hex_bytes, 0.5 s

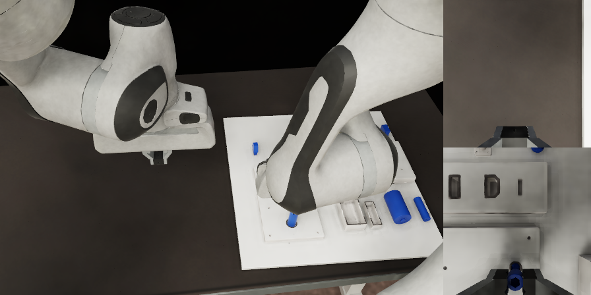R 176 671 475, 0 100 0, 100 0 9, 11. L -100 579 498, 0 100 0, 100 0 8, 0. Camera 708, 2 74 67, 100 -2 0

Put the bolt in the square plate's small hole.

7FF801826800800800FFF800800800800800800FFF
